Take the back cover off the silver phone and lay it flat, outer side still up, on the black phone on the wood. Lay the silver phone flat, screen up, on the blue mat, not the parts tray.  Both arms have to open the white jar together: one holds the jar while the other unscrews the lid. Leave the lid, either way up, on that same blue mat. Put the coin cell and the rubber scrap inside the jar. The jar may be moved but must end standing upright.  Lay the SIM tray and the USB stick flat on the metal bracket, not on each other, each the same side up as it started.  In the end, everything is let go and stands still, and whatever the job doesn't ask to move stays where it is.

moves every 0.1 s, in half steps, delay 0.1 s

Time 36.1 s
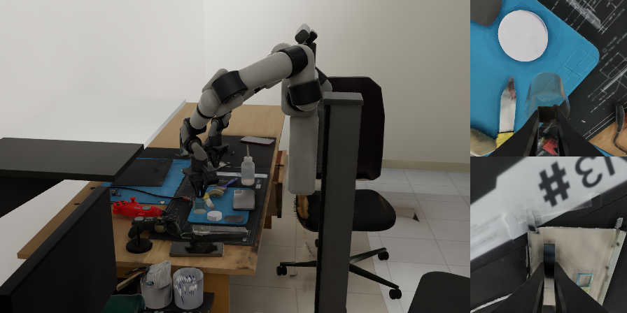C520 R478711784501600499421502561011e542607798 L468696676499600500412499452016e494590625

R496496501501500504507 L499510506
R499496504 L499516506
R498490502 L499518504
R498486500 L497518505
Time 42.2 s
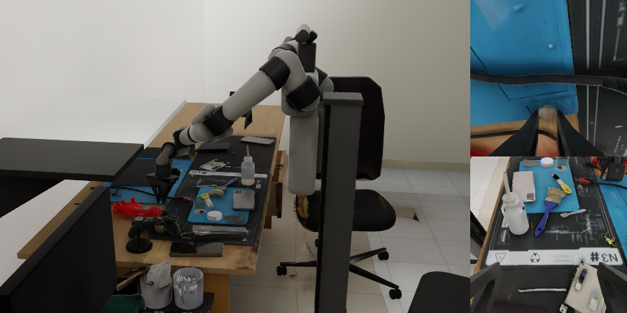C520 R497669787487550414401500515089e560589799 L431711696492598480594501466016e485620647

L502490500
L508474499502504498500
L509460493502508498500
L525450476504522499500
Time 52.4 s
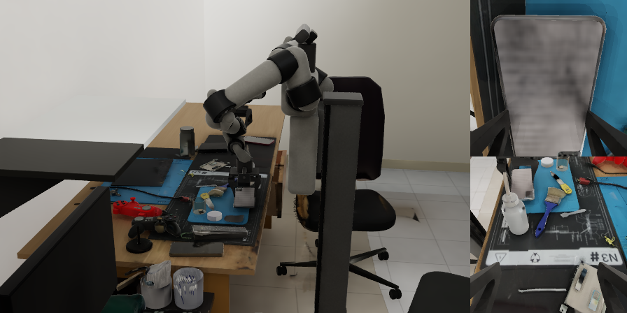C520 R497669787487550414401500515089e560589799 L507707699500600500400500505068e487607638

L500494500
L500494500
L500494500
L500494500
L500494500
hold
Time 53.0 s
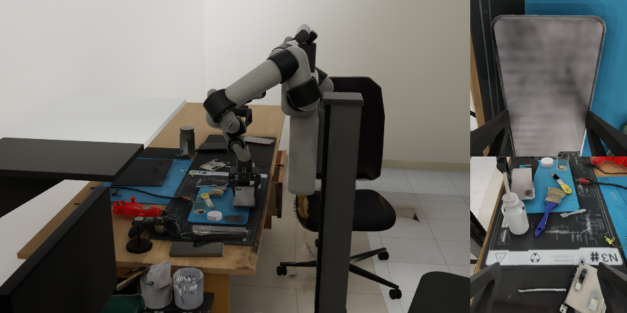C520 R497669787487550414401500515089e560589799 L506706699500600500400500505068e487606638

hold
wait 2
L506498499
L512496498
L518490497496492501490
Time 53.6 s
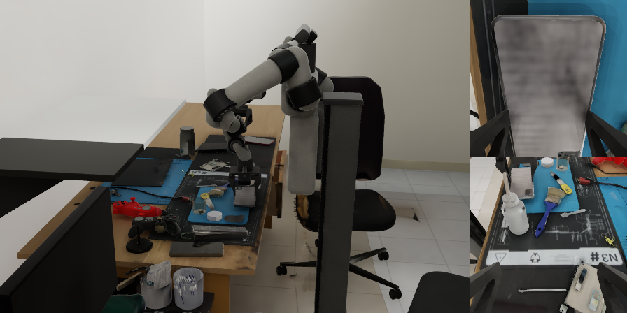C520 R497669787487550414401500515089e560589799 L507705699500600500400500505068e487606638

L521488495492484499490
L512484500485472496490
L501482504479460495490
L483484507475450498490
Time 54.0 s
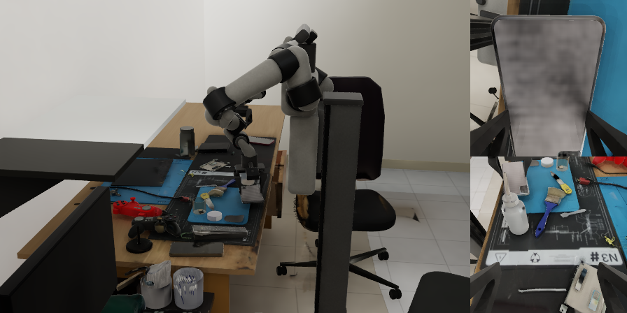C520 R497669787487550414401500515089e560589799 L512702697505599491401504488068e487604640

L477486505471444496490
L477486505471442494490
L477486505473444492490
L480486501476444485490
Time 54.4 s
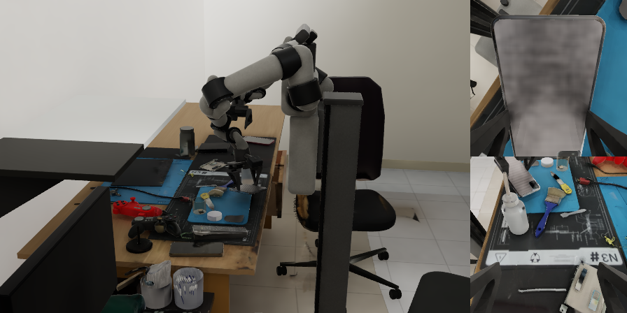C520 R497669787487550414401500515089e560589799 L509698699518595476414503449068e486598647

L478486501477442483490
L478486499477442481490
L478486501479444479490
R497496490498500500500 L478484501483444478490
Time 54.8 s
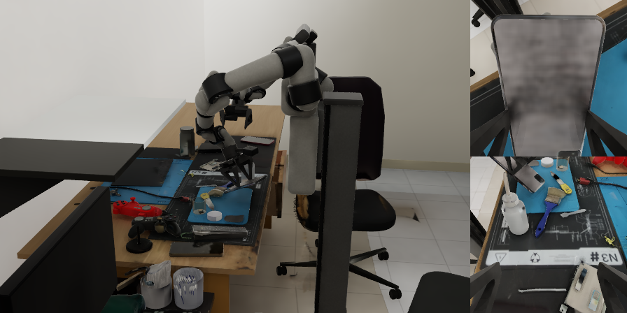C520 R497669787487550414401500515089e560589799 L506693700543586474443504418068e486596649

R493492479496500501500 L478484501484442476490
R486482447488500502500 L477484497486440474490
R481476426482500503500 L473486496488440473490
R474470407478500503500 L479486495494442471490
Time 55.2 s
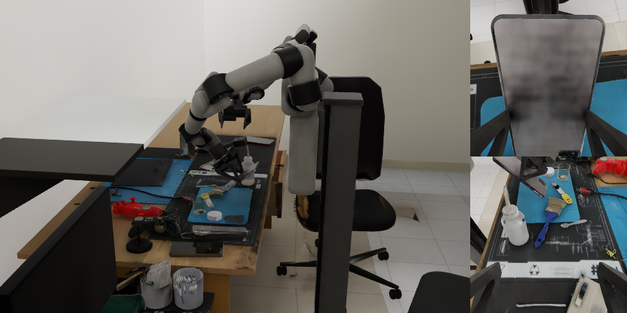C520 R496667780488545411401500513089e560589799 L502688702566574490481504402068e487596645

R467466398477502505500 L479486497496440470490
R467472390474502504500 L475484498500440470490
R467478386474502504500 L473482498502440469490e519520437
R467486386472502504500 L473482496506440469490e522520432
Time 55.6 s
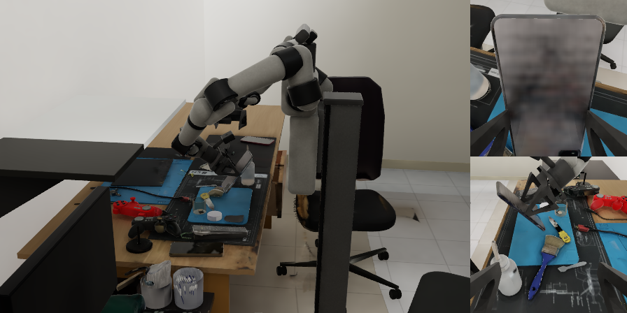C520 R490661759486530405401500514089e560589799 L498683703579557521524503403068e489598635

R469490383472500504500 L478478499510440470490
R471500383474500502500 L478476503514440472490
R475506382474498502500 L475472506516440473490
R478512394478498501500 L470472502519440477490
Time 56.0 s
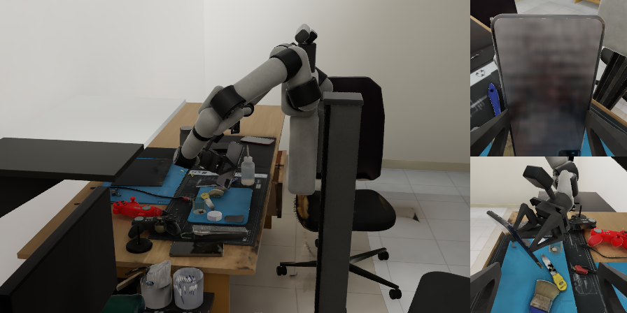C520 R483658736485511402401498515089e555598800 L492677704572538559562503422068e494601623

R482512404482500501500 L468470503521440479490
R489508425488500500500 L466464503523442480490
R495506440494500499500 L462458506526442482490
R497504464 L460456506525448488490e531510463
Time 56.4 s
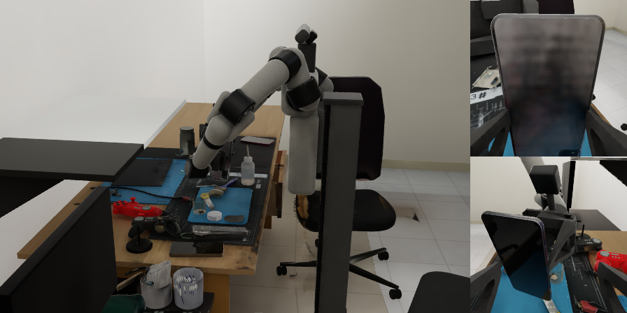C520 R479659719486501401401498514089e548609799 L484669706544517588589502455068e500601614

R499504478 L462460504523452491490e526512470
R501504490 L470470502515466494490
R501502494 L484482500509480495490
R501502496 L492492501506492497490
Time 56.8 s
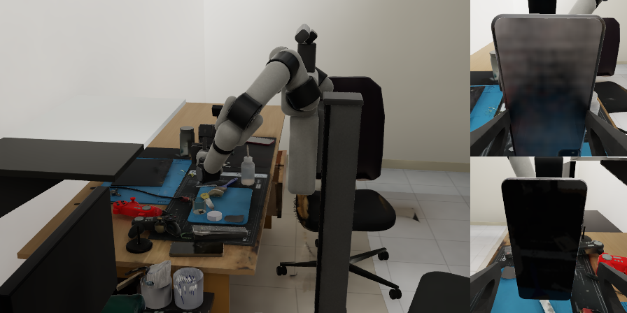C520 R478660716486500401401498514089e547610799 L478661707517502598598501482068e504603609

R501504496
R501504496
R501504496
hold
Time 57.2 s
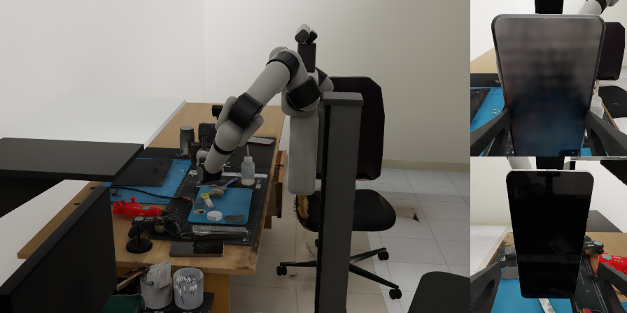C520 R478660716485500401401499515089e547610799 L477660707515500599599500485068e504603609

hold
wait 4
R499500496
R499500492
R498500484
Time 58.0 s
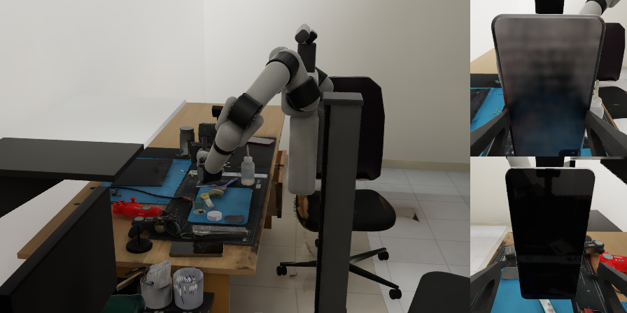C520 R479660715485501401401499515089e547611799 L477660707515500599599500485068e504603609

R496502476
R496500472
R496498470
R496498474
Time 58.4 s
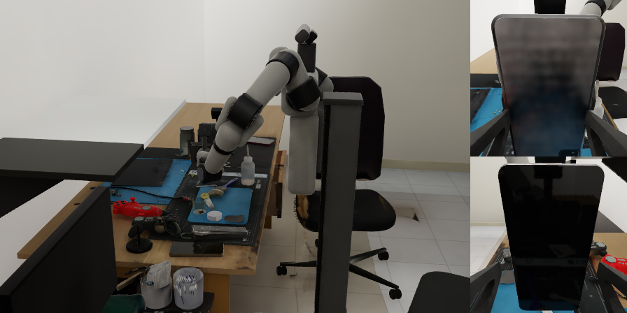C520 R478661710485501401401499515089e546613798 L477660707515500599599500485068e504603609

R497498478
R496498486
R497498492
R497498496500500500471
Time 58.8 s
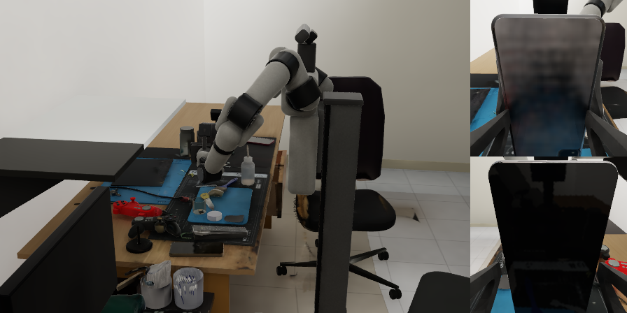C520 R478661706485500401401500515089e544615797 L477660707515500599599500485068e504603609

R500498500500500500471
R500498500500498500484
R500498500500498500485
R500498500500500500485
hold
L500500498
L499500496
L499500494
L499500490
L497500482
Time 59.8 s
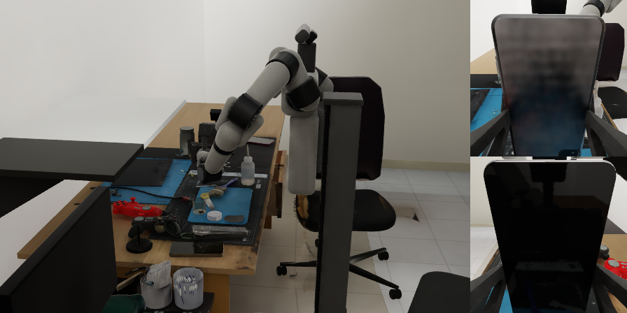C520 R477661706485500401401500515076e544615797 L477660707516500599599500484068e505603609

L495502477
L492502473
R499502504 L492504471
R497502505 L490508473
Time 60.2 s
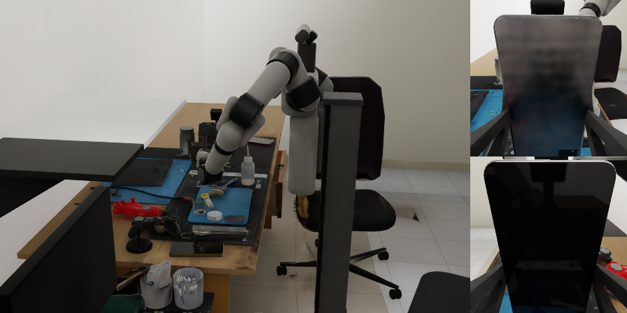C520 R478660705486499401401500514076e544615797 L477659704516499599599500484068e505602608

L500506484
L505504493
L505504495
L506506497
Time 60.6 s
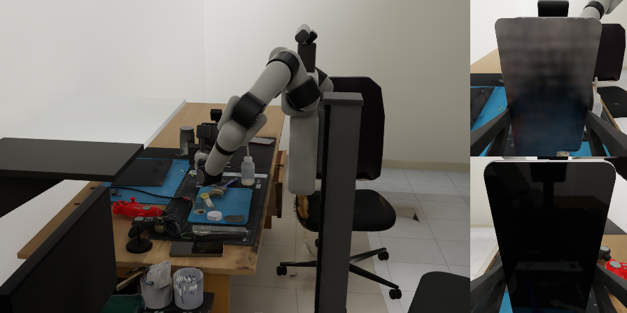C520 R478661705485500401401500515076e544615797 L475659701514499599599501486068e507602607

L506504497
L506504497
L506506497
L504504497
L504504497
L502504498
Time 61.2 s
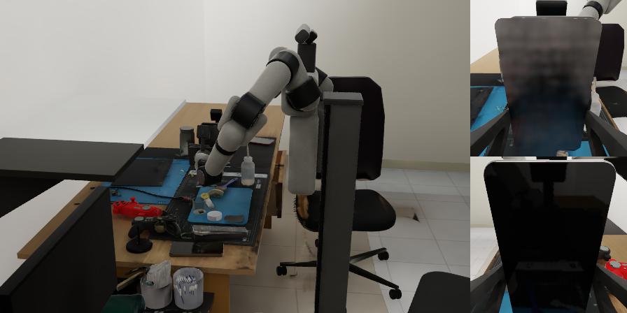C520 R478661705485500401401500515076e544615797 L476660701515499599599500485068e507602607

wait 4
R504504497508500499490 L499500494
R507508495514498498490 L498500488
R518518487532498497490 L495502466492506501490
R526528482548498497490 L494500446484512504490
